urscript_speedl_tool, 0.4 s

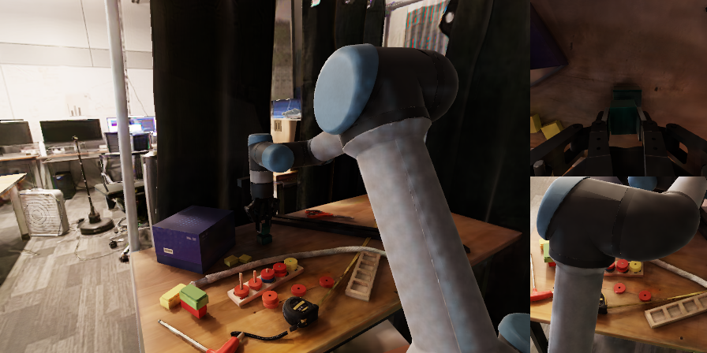R -18 378 840, 0 100 0, 79 0 61, 27. Camera 444, -1 24 97, 100 3 0

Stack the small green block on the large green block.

speedl(in_tool([0.000, 0.001, 0.008, 0.00, 0.00, -0.01]), a=5)
rq_move(255)
